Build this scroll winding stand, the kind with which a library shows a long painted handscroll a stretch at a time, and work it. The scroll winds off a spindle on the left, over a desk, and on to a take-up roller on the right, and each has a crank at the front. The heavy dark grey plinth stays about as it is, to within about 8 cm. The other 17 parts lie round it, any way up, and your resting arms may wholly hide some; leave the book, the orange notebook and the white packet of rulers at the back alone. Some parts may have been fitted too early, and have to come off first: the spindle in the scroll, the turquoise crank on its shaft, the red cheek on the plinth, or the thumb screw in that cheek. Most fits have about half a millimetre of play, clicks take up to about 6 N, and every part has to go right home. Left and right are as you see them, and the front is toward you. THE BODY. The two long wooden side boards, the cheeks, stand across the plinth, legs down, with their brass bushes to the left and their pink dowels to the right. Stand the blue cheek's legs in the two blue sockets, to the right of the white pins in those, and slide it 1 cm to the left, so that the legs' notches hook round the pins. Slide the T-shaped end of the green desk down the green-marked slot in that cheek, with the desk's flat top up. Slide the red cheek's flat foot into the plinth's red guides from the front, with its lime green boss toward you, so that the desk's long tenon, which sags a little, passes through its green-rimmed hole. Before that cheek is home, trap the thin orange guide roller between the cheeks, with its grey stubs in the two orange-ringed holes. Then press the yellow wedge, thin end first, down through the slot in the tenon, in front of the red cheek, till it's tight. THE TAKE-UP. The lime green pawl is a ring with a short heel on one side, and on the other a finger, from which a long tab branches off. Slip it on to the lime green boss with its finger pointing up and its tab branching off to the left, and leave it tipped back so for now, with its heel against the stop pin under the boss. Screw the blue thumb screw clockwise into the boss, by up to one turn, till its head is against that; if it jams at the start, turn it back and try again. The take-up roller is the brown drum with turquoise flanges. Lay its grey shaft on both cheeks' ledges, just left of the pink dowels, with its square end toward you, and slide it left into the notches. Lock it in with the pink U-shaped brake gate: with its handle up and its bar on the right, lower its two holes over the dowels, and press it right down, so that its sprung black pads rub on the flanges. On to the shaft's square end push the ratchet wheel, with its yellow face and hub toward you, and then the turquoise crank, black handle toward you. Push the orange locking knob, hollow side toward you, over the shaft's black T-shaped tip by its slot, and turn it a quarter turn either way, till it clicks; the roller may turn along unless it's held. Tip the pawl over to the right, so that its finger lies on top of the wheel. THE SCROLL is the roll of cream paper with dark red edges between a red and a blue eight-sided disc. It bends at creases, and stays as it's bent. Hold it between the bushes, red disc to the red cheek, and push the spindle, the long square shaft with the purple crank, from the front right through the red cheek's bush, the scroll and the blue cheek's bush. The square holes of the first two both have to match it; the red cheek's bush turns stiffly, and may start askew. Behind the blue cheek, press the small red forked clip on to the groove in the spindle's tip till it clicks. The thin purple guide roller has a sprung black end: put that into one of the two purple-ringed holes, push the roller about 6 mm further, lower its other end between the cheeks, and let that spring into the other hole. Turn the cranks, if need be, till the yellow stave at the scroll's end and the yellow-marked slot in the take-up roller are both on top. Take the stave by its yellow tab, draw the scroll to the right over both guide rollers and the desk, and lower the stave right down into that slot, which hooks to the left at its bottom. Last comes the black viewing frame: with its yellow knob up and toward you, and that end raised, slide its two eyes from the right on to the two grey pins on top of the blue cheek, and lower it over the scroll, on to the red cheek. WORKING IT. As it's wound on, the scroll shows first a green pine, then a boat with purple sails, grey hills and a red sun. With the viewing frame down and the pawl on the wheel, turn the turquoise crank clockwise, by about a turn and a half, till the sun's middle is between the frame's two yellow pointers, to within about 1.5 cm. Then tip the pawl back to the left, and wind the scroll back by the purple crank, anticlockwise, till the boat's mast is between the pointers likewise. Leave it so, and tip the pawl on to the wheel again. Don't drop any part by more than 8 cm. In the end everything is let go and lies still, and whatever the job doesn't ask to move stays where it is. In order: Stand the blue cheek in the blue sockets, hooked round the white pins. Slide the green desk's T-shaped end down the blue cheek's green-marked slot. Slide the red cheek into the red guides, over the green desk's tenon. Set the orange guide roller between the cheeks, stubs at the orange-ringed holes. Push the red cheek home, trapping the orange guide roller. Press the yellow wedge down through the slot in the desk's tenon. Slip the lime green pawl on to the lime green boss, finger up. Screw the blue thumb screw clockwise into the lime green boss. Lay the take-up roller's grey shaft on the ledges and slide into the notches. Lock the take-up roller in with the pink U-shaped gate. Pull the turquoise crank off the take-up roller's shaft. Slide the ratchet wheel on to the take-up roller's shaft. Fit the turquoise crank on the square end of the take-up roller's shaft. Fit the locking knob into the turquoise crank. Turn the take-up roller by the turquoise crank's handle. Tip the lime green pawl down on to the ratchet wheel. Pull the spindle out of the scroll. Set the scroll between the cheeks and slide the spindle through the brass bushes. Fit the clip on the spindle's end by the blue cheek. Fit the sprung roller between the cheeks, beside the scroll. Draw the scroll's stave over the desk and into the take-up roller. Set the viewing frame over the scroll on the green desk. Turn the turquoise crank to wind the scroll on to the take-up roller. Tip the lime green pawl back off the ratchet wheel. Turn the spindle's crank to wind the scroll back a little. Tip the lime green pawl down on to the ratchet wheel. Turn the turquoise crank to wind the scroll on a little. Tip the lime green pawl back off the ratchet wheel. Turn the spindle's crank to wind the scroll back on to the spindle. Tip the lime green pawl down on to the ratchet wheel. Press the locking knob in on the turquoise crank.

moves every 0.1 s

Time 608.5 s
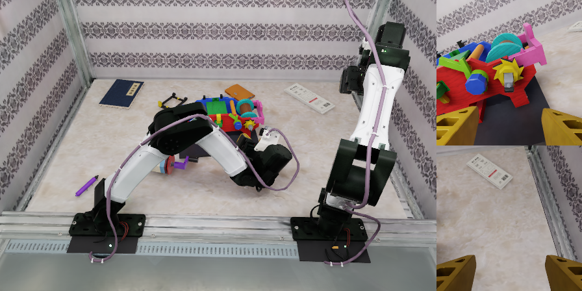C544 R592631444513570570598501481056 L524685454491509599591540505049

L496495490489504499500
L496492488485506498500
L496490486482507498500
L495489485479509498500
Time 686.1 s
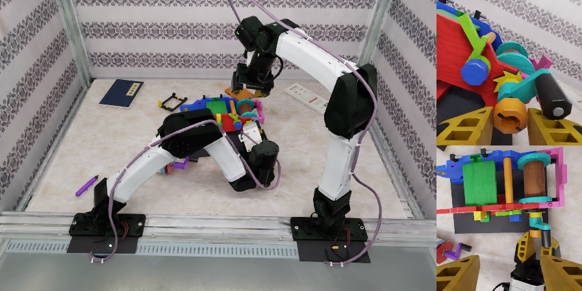C544 R518648461479591536598521506050 L525685460487500599590459512024

L496499506496500495490
L496499506497504504490
L496499506499505511490
L496499506500503508490
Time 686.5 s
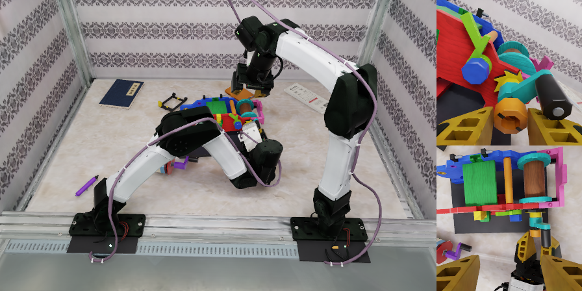C544 R518648461479591536598521506050 L525685460487502599591459513024

L497499506500501503490
L496499506
L497500502
L498500500
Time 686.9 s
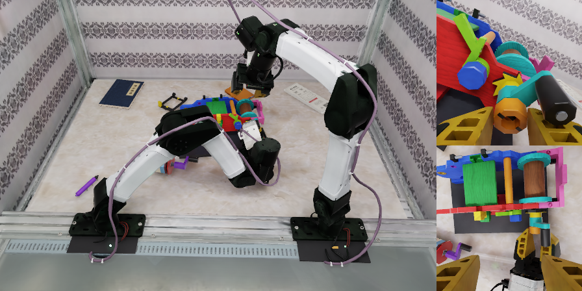C544 R518648461479591536598521506050 L524685462488502599591461512024

L497500500
L497499500
L497499500
L497499500
L498500500
L498500500
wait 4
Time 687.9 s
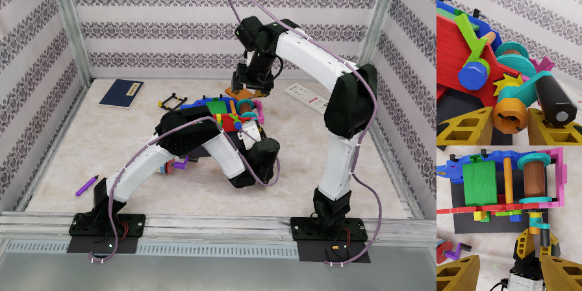C544 R518648461479591536598521506050 L524684462488502599591460512024

hold
hold
L498500503501499501490
L498500505503499501490
